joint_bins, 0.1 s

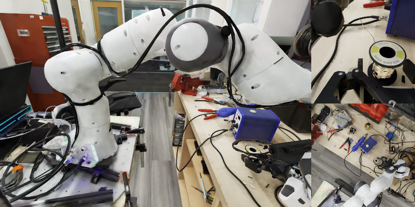R joints -12 64 -18 -72 62 79 31, 602 -43 29, -17 89 -42, 98 18 0, 70. Camera 209 -479 465, 2 90 -44, 100 -1 3

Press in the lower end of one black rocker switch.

126 127 126 132 127 123 130 201
